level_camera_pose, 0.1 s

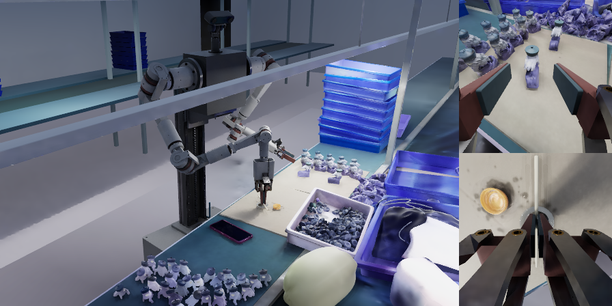R 147 856 1743, 1 100 1, -98 1 -21, 3. L 319 791 2091, 86 50 -6, -7 0 -100, 54. Base. Camera 892, 0 34 94, 100 0 0
R537714686501600501402501479003 L580698773586550494493500400054 B500500500

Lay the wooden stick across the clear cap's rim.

R537715686501600500402501479000 L580698773586550494493500400055
